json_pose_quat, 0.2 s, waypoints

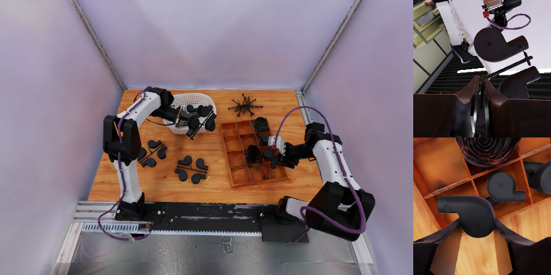R 222 -306 108, 21 51 -83, 97 -20 13, 40. L 304 57 262, -27 -94 -19, 82 -33 46, 4. Camera -110 -2 853, 51 3 -86, 2 -100 -2
{"right": {"position": [0.222, -0.306, 0.108], "rotation": [0.130, -0.732, -0.618, -0.256], "gripper": 0.040}, "left": {"position": [0.304, 0.057, 0.262], "rotation": [0.495, 0.710, 0.301, -0.401], "gripper": 0.004}}

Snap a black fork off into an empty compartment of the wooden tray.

{"right": {"position": [0.202, -0.309, 0.089], "rotation": [0.154, -0.731, -0.627, -0.222], "gripper": 0.000}, "left": {"position": [0.304, 0.058, 0.262], "gripper": 0.000}}
